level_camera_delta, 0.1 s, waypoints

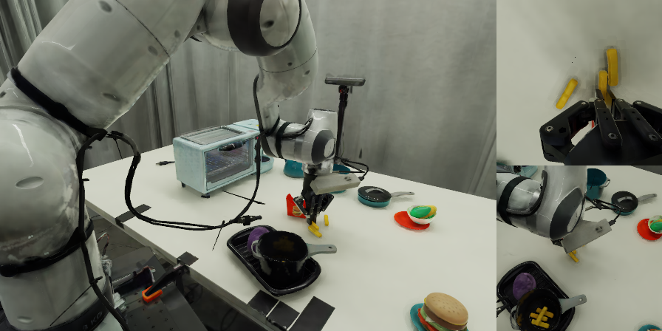R 196 479 741, 0 100 -1, -95 -1 -32, 11. Camera 496, 0 37 93, 100 0 0

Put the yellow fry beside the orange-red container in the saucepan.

R498496500500500500489
